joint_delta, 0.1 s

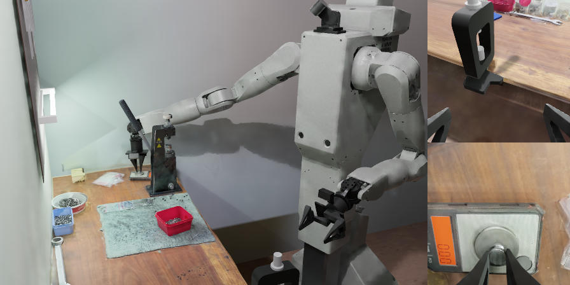R joints -11 -56 2 42 22 1 75, 417 -798 42, 6 15 -99, 76 -65 -5, 16. L joints -31 3 2 -125 5 27 0, 445 238 176, 92 -1 -38, -1 -100 2, 89. Torso joints -227. Base. Head -58 50. Camera 1433 883 886, -63 -70 -34, -74 67 0

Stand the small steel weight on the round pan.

R499501501499500500500517 B500500500
